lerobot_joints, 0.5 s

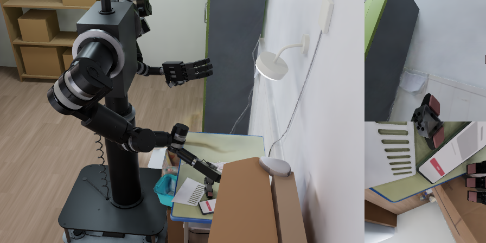R joints 132 -108 -145 -25 -64 76 71, 502 -336 23, 59 -2 -81, 15 -98 14, 94, tips -32 87 165, 14 187 209, 9 213 185, 12 233 155. L joints 81 39 158 107 112 -53 127, 351 471 261, 79 -2 -61, -61 -2 -79, 122, tips -34 -91 164, 69 -223 214, 64 -250 188, 61 -267 155. Camera 503 -1621 1334, -9 82 -56, 99 11 0
{"right_j1.pos": 132.3, "right_j2.pos": -107.8, "right_j3.pos": -144.8, "right_j4.pos": -24.9, "right_j5.pos": -63.5, "right_j6.pos": 76.2, "right_j7.pos": 71.0, "right_grip.pos": 81, "right_thumb_x.pos": -32.3, "right_thumb_y.pos": 87.5, "right_thumb_z.pos": 164.7, "right_index_x.pos": 13.7, "right_index_y.pos": 187.4, "right_index_z.pos": 208.8, "right_middle_x.pos": 9.4, "right_middle_y.pos": 213.2, "right_middle_z.pos": 184.8, "right_ring_x.pos": 11.9, "right_ring_y.pos": 233.1, "right_ring_z.pos": 155.1, "left_j1.pos": 81.3, "left_j2.pos": 39.4, "left_j3.pos": 158.2, "left_j4.pos": 106.7, "left_j5.pos": 111.6, "left_j6.pos": -52.5, "left_j7.pos": 127.0, "left_grip.pos": 100, "left_thumb_x.pos": -34.4, "left_thumb_y.pos": -91.1, "left_thumb_z.pos": 164.0, "left_index_x.pos": 68.9, "left_index_y.pos": -223.1, "left_index_z.pos": 214.2, "left_middle_x.pos": 64.4, "left_middle_y.pos": -249.8, "left_middle_z.pos": 188.5, "left_ring_x.pos": 61.2, "left_ring_y.pos": -266.7, "left_ring_z.pos": 154.9}

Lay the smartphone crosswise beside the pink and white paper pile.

{"right_j1.pos": 132.8, "right_j2.pos": -108.4, "right_j3.pos": -145.1, "right_j4.pos": -23.0, "right_j5.pos": -63.2, "right_j6.pos": 75.9, "right_j7.pos": 72.0, "right_grip.pos": 81, "right_thumb_x.pos": -30.8, "right_thumb_y.pos": 89.1, "right_thumb_z.pos": 162.3, "right_index_x.pos": 13.7, "right_index_y.pos": 187.4, "right_index_z.pos": 208.8, "right_middle_x.pos": 10.0, "right_middle_y.pos": 213.5, "right_middle_z.pos": 185.1, "right_ring_x.pos": 12.4, "right_ring_y.pos": 233.4, "right_ring_z.pos": 155.4, "left_j1.pos": 81.3, "left_j2.pos": 39.4, "left_j3.pos": 158.2, "left_j4.pos": 106.7, "left_j5.pos": 111.6, "left_j6.pos": -52.5, "left_j7.pos": 127.0, "left_grip.pos": 100, "left_thumb_x.pos": -34.4, "left_thumb_y.pos": -91.1, "left_thumb_z.pos": 164.0, "left_index_x.pos": 68.7, "left_index_y.pos": -223.0, "left_index_z.pos": 214.1, "left_middle_x.pos": 64.0, "left_middle_y.pos": -249.7, "left_middle_z.pos": 188.4, "left_ring_x.pos": 60.6, "left_ring_y.pos": -266.6, "left_ring_z.pos": 154.9}
